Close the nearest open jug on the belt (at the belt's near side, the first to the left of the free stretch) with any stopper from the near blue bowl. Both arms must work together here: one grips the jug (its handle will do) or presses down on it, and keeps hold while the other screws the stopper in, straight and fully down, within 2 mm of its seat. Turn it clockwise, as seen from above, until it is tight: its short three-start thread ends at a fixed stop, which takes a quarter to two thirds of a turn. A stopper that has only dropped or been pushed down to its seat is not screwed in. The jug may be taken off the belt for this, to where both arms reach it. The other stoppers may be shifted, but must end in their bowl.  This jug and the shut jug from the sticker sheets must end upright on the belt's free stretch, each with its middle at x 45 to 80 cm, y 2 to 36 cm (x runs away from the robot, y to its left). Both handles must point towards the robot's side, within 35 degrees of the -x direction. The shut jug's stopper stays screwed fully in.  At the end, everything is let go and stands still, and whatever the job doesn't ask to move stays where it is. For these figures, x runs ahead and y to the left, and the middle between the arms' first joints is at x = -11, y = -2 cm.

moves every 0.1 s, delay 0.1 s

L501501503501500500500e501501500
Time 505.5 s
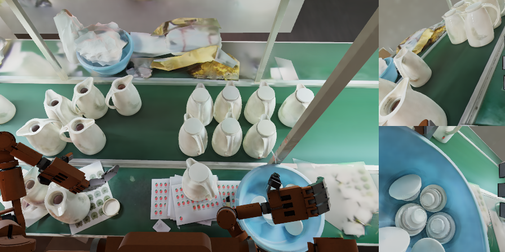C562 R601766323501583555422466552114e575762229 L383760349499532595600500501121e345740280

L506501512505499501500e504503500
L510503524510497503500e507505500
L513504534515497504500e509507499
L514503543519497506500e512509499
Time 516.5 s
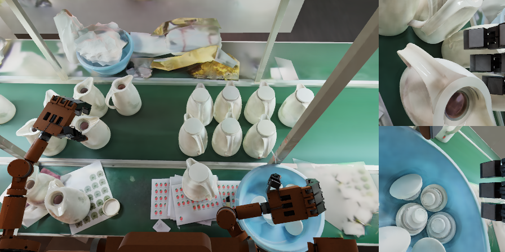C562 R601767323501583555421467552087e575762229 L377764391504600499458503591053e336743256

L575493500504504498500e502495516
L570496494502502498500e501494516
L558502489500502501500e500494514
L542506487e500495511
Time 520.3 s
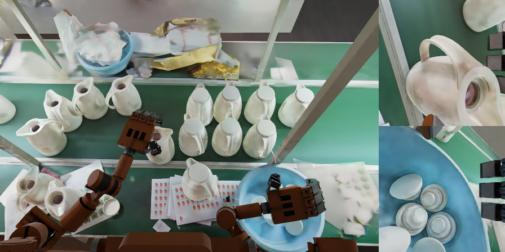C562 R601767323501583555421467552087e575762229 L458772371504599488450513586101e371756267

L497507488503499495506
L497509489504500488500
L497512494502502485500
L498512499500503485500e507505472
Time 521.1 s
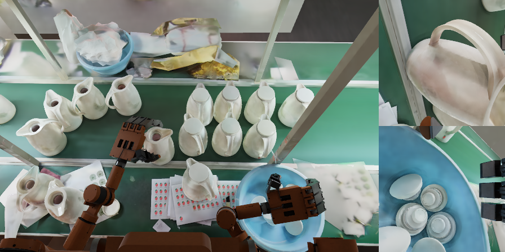C562 R601767323501583555421467552087e575762229 L457778368541591489462528588114e382762242

L501507499497502491500e524501492
L502503500497502490500
L500507502497502489500
L501505500497502490500e502501504
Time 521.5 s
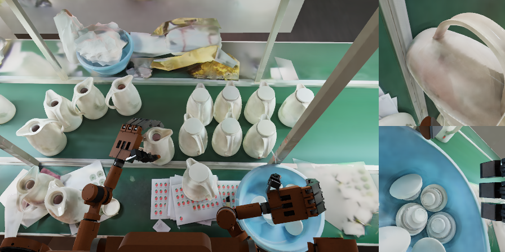C562 R601767323501583555421467552087e575762229 L457781368555582484470537588114e394763238

L502503500497503491500e492501507
L501504501495503489500
L501504502496502490500
L501503501498501494500
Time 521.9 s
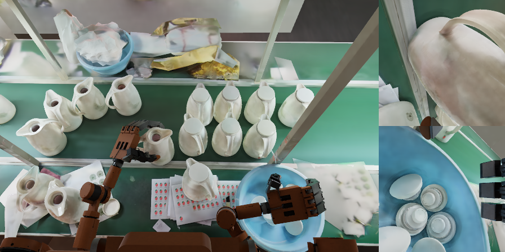C562 R601767323501583555421467552087e575762229 L458783368566572477480547586114e394763240

L501502500498502495500
L501503501497502493500
L501503502496502493500
L501502501496502494500e493500507
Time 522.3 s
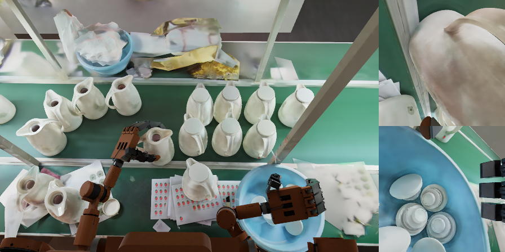C562 R601767323501583555421467552087e575762229 L458785368571564472486552584114e394763242

L500502501498502496500
L500502501498501496500
L501501501497501495500
L501502501497501495500
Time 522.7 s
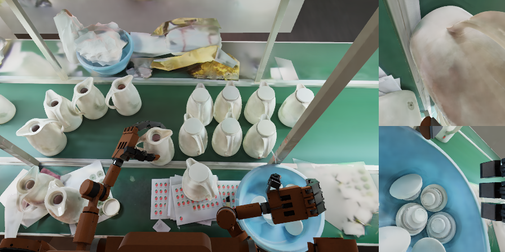C562 R601767323501583555421467552087e575762229 L458786369575558468492556582114e393763245

L500502501498501496500
L501501501498502496500
L501501501498502496500
L500502501498501496500
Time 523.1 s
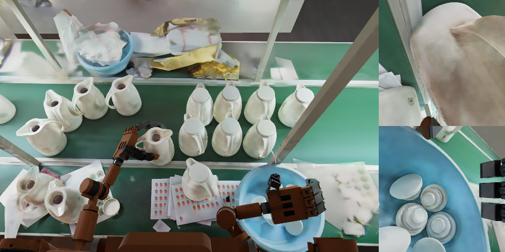C562 R601767323501583555421467552087e575762229 L458787369578552465497560580114e392763247

L501501501498501497500
L501501501498501498500
L500501501498501497500
L500502501497501496500
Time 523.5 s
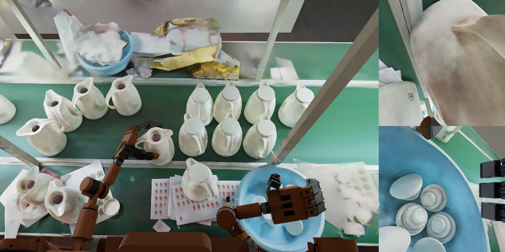C562 R601767323501583555421467552087e575762229 L459786369580546462502562578114e391763249

L501502501498501497500
L500500500500500500500
L500500500500500500500
L500502499
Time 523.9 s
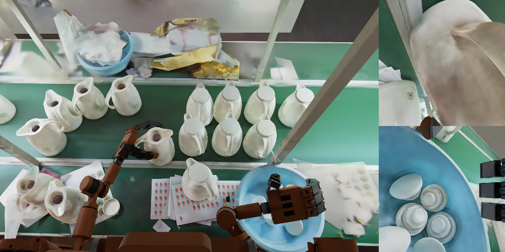C562 R601767323501583555421467552087e575762229 L458787370581544461503563578114e390763250

hold
hold
hold
hold
L500500501500501500491
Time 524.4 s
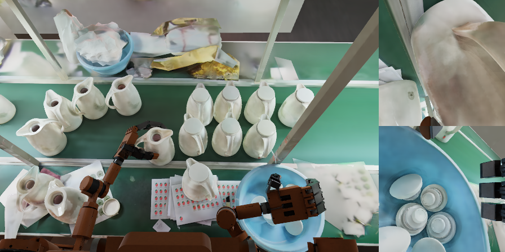C562 R601767323501583555421467552087e575762229 L459787370581544460504563577114e390763250

L499499503500503500491
L498499503500503500485
L498500503500503500491
L499499503500503500500
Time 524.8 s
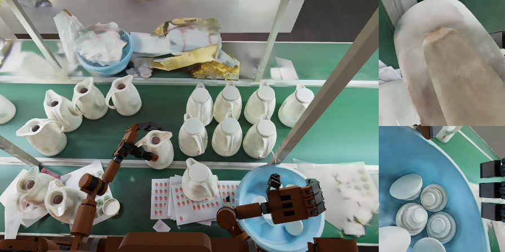C562 R601767323501583555421467552087e575762229 L459786370580543457507563577093e388763253

L499500502500503500493
L499500503500503500494
L499500503
L499500502500502500500
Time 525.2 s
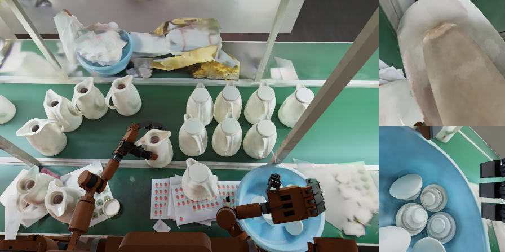C562 R601767323501583555421467552087e575762229 L458786371578543454510563577089e385762256

L499500502499503499500
L498500502499503499500
L498500502500503500500
L499499503
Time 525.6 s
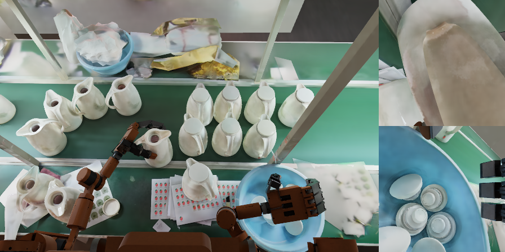C562 R601767323501583555421467552087e575762229 L458786372577541451514564576089e383762259

L499499502
hold
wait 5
R499494504499497497500e504501500
R497477515497490488500e516503501
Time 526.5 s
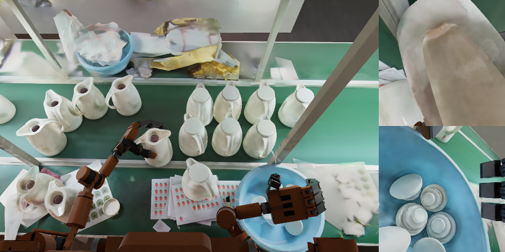C562 R601766323501584555421467552087e576762229 L457786373576542450514564576089e382761260

R491456525496483477500e532505502
R481440527494478467500e544506503
R470432520493477458500e553503502
R461432509494480452500e557500502
